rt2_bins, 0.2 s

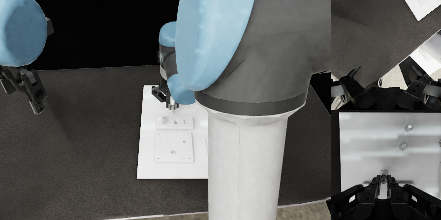R 546 -64 57, 18 -1 -98, -7 -100 0, 12. L 326 254 311, 1 2 -100, -66 -75 -2, 85. Camera -117 6 717, 69 -5 -72, -7 -100 0

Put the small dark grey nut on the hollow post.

0 129 128 126 128 128 128 255 128 128 128 128 128 128 0
